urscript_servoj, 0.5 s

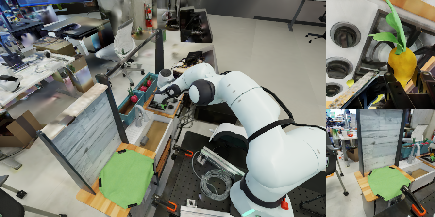R joints -44 78 6 -57 -20 157 40, 636 -537 80, 24 -29 -93, 90 43 10, 27. Camera 218 343 911, 30 -66 -69, -91 -41 0
servoj([-0.7643, 1.3608, 0.1042, -0.9942, -0.3569, 2.7341, 0.6905])
rq_move(175)

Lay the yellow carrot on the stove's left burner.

servoj([-0.7614, 1.4511, 0.1184, -0.8677, -0.3450, 2.6869, 0.6651])
rq_move(255)
